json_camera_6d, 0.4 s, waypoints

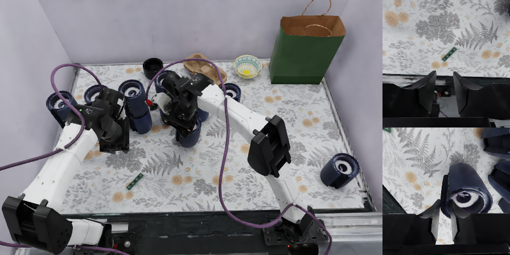R -22 15 955, -30 46 84, 31 -78 54, 17. L -223 67 873, 0 21 98, 100 -5 1, 34. Camera 952, -3 -54 -84
{"right": {"position": [-0.022, 0.015, 0.955], "rotation": [-0.901, -0.424, -0.094, 0.311, -0.781, 0.541], "gripper": 0.017}, "left": {"position": [-0.223, 0.067, 0.873], "rotation": [-0.055, -0.976, 0.209, 0.998, -0.054, 0.011], "gripper": 0.034}}

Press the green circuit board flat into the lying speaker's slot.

{"right": {"position": [0.002, 0.030, 0.946], "rotation": [-0.948, -0.318, -0.024, 0.255, -0.800, 0.543], "gripper": 0.000}, "left": {"position": [-0.224, 0.068, 0.873], "rotation": [-0.055, -0.976, 0.211, 0.999, -0.053, 0.012], "gripper": 0.034}}
